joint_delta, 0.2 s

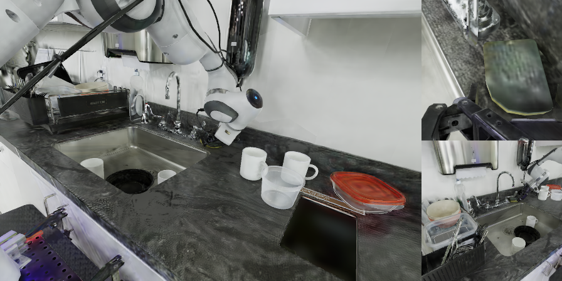R joints -15 45 5 -90 59 134 64, 752 -27 13, 36 60 -72, 86 -51 0, 85. Camera 16 -456 360, 80 48 -37, 54 -84 8

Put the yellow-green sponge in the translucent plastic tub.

R500502499503499500498499
